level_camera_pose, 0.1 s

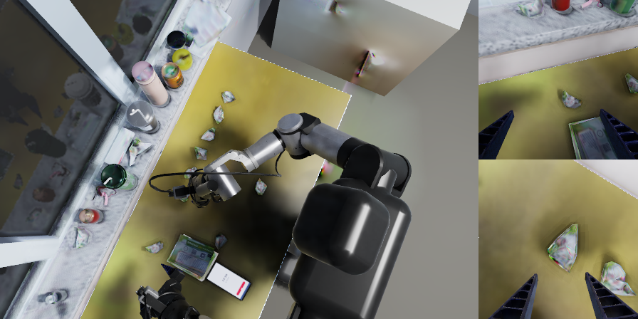R -180 1361 118, -50 86 -11, -22 0 98, 57. L -275 1206 -167, -61 61 51, 63 -1 77, 103. Camera 1429, 0 98 18, 100 0 0
R455840280450586489478500598057 L431802208439561551563499577103

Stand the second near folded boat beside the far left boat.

R455840280450586489479500598058
